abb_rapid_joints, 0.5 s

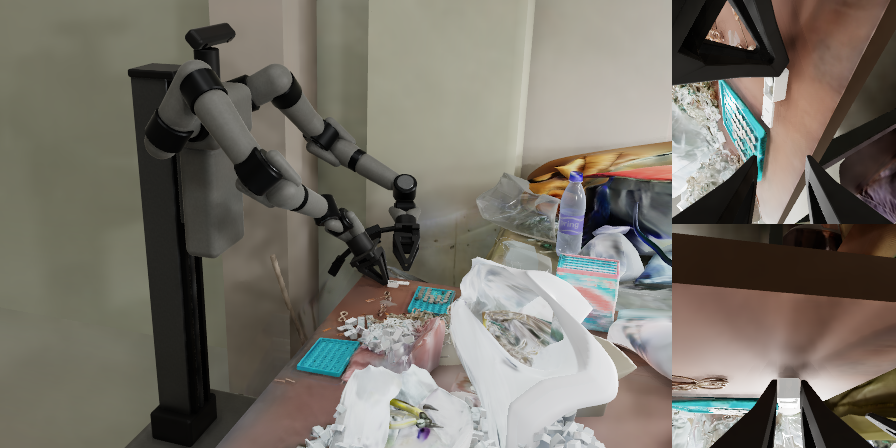R joints -53 17 -94 -93 -78 7 -59, 414 73 17, 57 7 -82, -10 99 1, 14. L joints -21 45 -31 -82 -72 -54 1, 453 139 39, 26 -78 -58, -18 55 -82, 30. Camera 927 -1648 819, -33 88 -34, 94 35 0
T_ROB_R: MoveAbsJ [-52.9,16.5,-94.3,-92.6,-78.3,6.6,-59.4], vmax, fine, tool0;
T_ROB_R: g_MoveTo 14.1;
T_ROB_L: MoveAbsJ [-20.9,45.1,-31.4,-82.1,-71.5,-53.6,1.2], vmax, fine, tool0;
T_ROB_L: g_MoveTo 30.2;

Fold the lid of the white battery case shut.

T_ROB_R: MoveAbsJ [-53.6,17.0,-94.5,-92.7,-78.7,5.0,-57.6], vmax, fine, tool0;
T_ROB_R: g_MoveTo 11.8;
T_ROB_L: MoveAbsJ [-20.8,44.6,-31.2,-81.9,-71.8,-53.9,0.9], vmax, fine, tool0;
T_ROB_L: g_MoveTo 30.0;
